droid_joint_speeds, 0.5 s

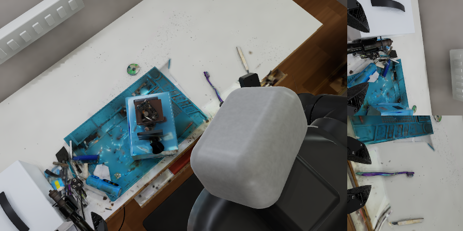R joints 47 -19 -7 -154 -59 50 -53, 251 -269 77, 58 -18 -80, -30 -95 0, 42. L joints 56 6 50 -162 28 49 -33, 273 337 207, 80 -21 -57, -26 -97 -1, 92. Camera 112 126 1013, 23 -21 -95, -67 -74 0

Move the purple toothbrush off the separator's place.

[-0.08, -0.01, 0.04, 0.12, 0.04, -0.03, 0.05, 0.54, 0.00, 0.00, 0.00, 0.00, 0.00, 0.00, 0.00, 0.00]
